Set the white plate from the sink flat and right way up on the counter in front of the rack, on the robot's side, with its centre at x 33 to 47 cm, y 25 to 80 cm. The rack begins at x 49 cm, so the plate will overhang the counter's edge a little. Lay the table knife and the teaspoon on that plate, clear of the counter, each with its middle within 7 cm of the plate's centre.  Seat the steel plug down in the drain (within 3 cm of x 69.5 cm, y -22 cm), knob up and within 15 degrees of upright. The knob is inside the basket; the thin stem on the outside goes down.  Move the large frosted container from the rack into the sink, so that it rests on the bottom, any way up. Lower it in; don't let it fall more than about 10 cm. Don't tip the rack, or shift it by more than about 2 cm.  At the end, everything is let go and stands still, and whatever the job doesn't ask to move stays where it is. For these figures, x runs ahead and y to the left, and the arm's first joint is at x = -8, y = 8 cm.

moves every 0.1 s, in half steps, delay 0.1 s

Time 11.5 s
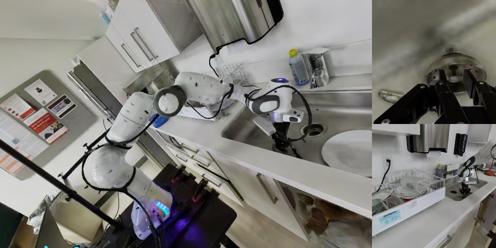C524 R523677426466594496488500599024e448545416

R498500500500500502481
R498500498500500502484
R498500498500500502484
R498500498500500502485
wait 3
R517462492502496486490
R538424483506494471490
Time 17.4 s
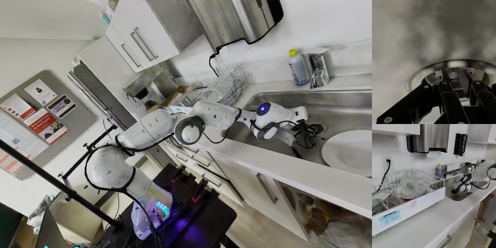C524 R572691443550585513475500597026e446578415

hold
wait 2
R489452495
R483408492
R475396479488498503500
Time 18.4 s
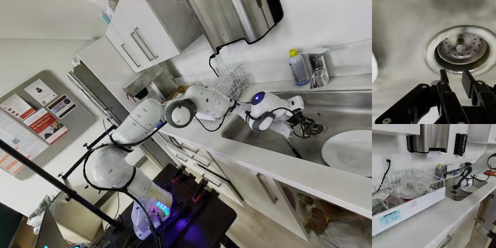C524 R571676438550587505472511596026e447560420

R460492436447496511500
R466494436447496511500
R472494437447494509500
R478496438446494507500
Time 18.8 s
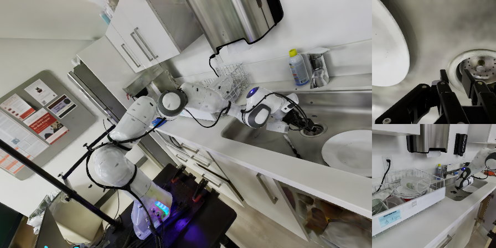C524 R565674427544588480468536588026e442556431

R483500442446492507500
R489504463462494503500
R492506471466494502500
R495506472468494502500
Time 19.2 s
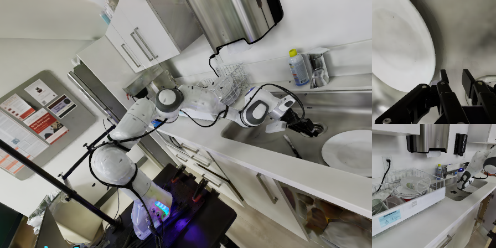C524 R562673419541583464464552578026e438558437

R497504472468494502500
R498504484476494501500
R499504492478494501500
R499506494480496500500
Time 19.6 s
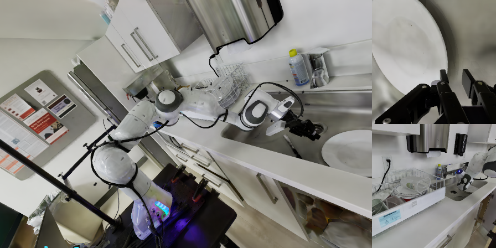C524 R561672413541578452461562568026e436561440

R499504494480496500500
R501506496482496500500e496520502
R502506498482494502500e498520500
R502506498482494502500
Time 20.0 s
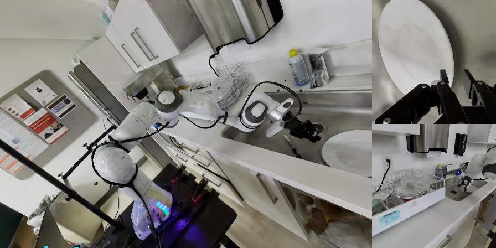C524 R560672409540574446460567562026e435562441

R504506503488496501500
R507508509492496499500
R508508515496498499500
R508510517
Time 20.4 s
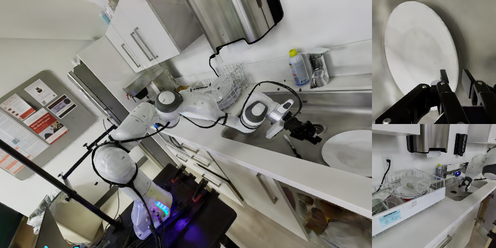C524 R559672407540572443458569559026e434563441

R508510519
R508508519
R508508517
R507506511
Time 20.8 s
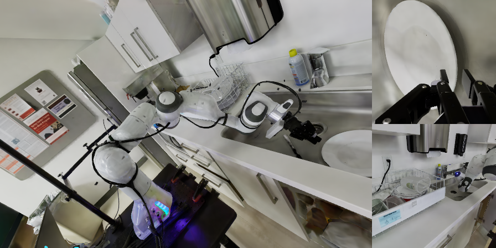C524 R559672409540572443458570558026e434564441

R505504505
R504502500
hold
hold
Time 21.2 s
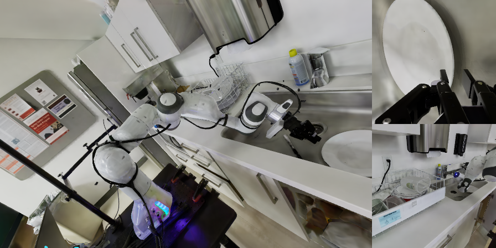C524 R560673410541571442459571557026e434565441

hold
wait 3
R511514489
R518526480
R525536473
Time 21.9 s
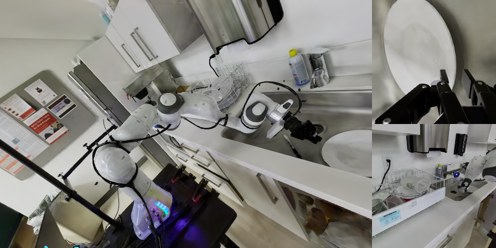C524 R561673408541571442459571557026e435566440

R522536479
R520536483
R517530490
R515526494e520514465
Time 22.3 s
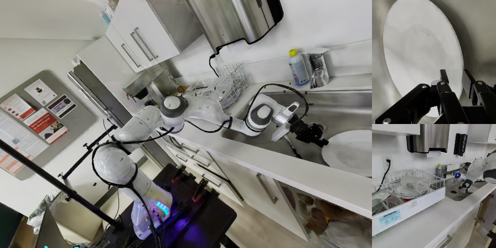C524 R564676404540570442459571558026e437570436

R514522496e520508465
R513520494
R513516492
R513514494
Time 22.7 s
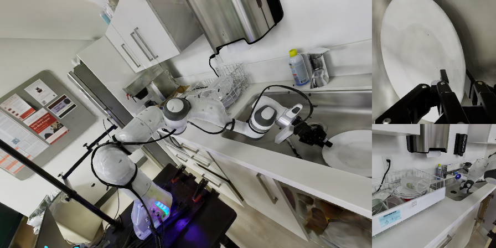C524 R566679402541570442459571557026e439571432

R511516495
R506516499
R502514502
R500512504
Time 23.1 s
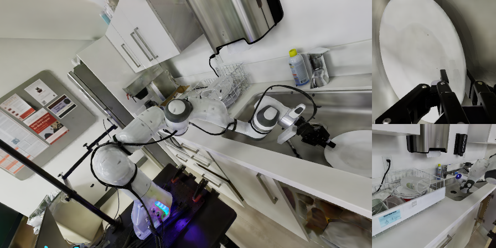C524 R567679400541571442459571558026e441572430

R499510506
R499510508
R499510506
R499510506
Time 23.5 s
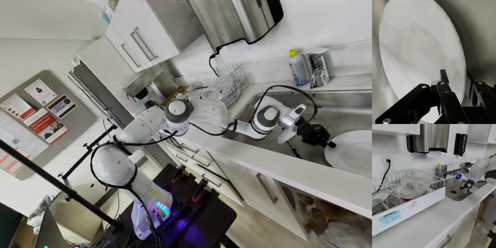C524 R567680401541571442459571558026e441573429

R498506502
R500504500
hold
hold
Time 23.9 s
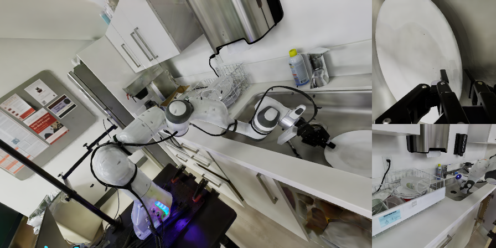C524 R567681401540571442459570558026e441573429

hold
hold
hold
R500500500500498500474
R500500500500498500474
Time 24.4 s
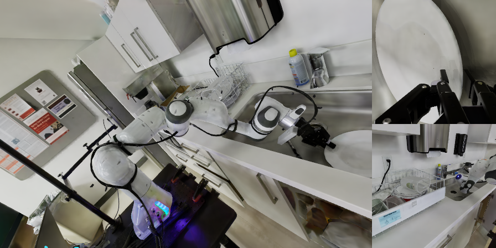C524 R567681401541571443459570558024e441573429

R500500500500498500476
R500500500500498500487
R500500500500500500489
R500500500500500500489
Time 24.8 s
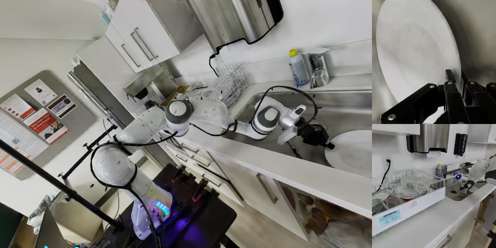C524 R567681401541571442458570558011e441573429

R500500500500500500489e505490493
Re505490493
hold
hold
hold
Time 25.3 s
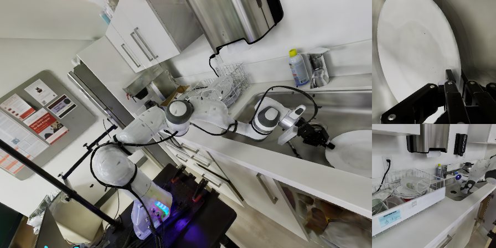C524 R568681401541570442458571556010e441573428

R496502502
R495480505500502498490
R493458507496502497490
R487420512489500491490
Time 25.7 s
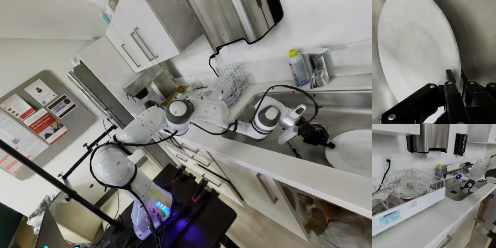C524 R568680401541571442459571557010e441571429

R480386517480500488490
R471354524472500481491
R463336527467500478493
R437334530469502480495e410404616
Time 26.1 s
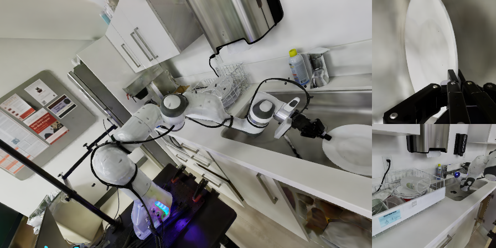C524 R568668404545564438463577552005e438566435

R445368513476504485495e428420585
R433366508480506488495
R415370511485508490495
R395364517485508492495
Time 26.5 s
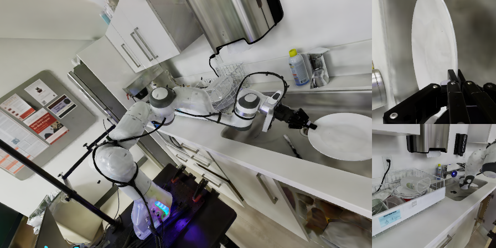C524 R561653411550554433468584544005e428557448

R411386513487506494495
R409398513489506493495
R414406509491508493495
R414406505491508493495
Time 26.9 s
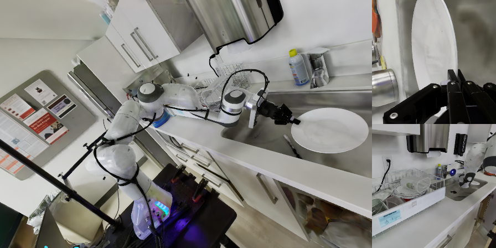C524 R549643416550551430470586541005e417548456

R433414498493506493495
R428416501493504493495
R422418502493504493495
R412416503493502493495
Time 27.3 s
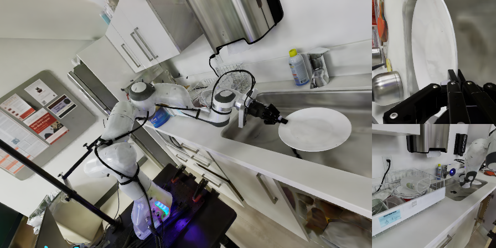C524 R538638420550548428471588539005e407542461

R427422499495502493495
R421426500497500494495
R417432498497498494495
R409434497499496494495
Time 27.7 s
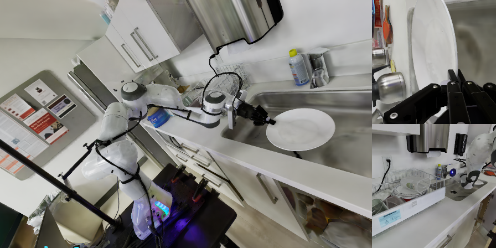C524 R527634422551546428471589536005e396537465

R427440497501496494495
R423444497501494494495
R421448498503492494495
R413448497503492494495
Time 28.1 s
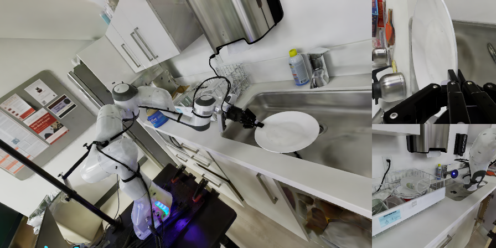C524 R515632424553545429470589534005e385533466

R431450494503494494495
R427450497503494494495
R424450501503494494495
R416450502503492494495
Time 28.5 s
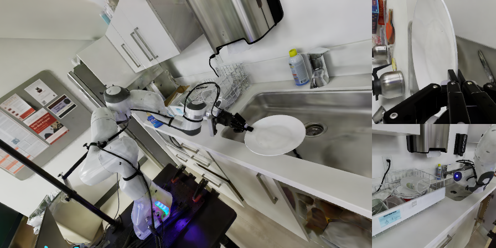C524 R503631426556545431468589532005e374530467

R434450500505494493495
R430452507505494493495
R429454509505494493495
R421454514505494493495
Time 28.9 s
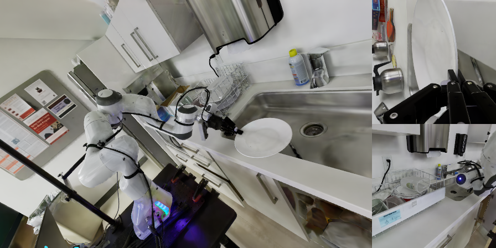C524 R493630428559544433467590530005e364528465

R439456510505494493495
R435456516505496493495
R434456518505496493495
R427456525505496493495
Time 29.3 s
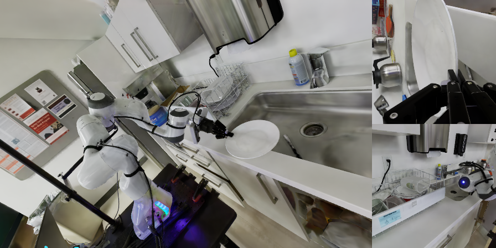C524 R481630433564544437466590529005e352525462

R439454516503500494495
R438456522503500494495
R437458526503500494495
R432460535505500493495
